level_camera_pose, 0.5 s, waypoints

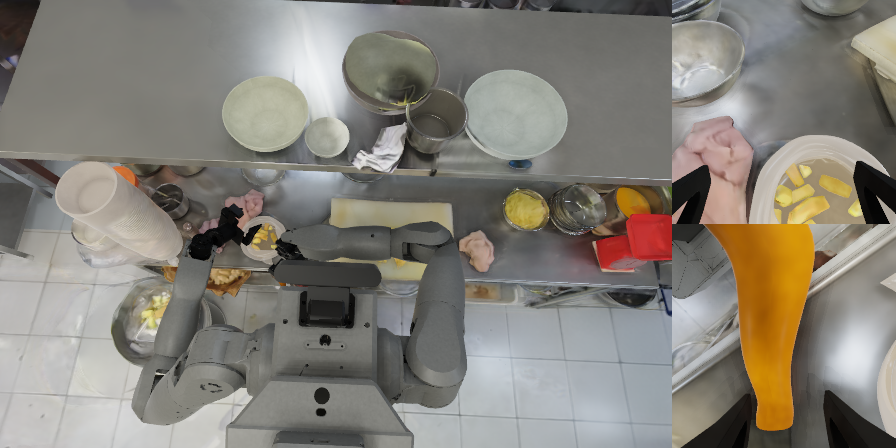R -133 1378 331, -1 100 1, -78 -1 62, 44. L -281 1260 437, 55 55 63, 76 -1 -65, 89. Camera 1409, 1 95 32, 100 -1 0
R467844333499600501422499562044 L430815359555555563576499435089

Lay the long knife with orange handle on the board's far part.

R468844331501600500422501563052
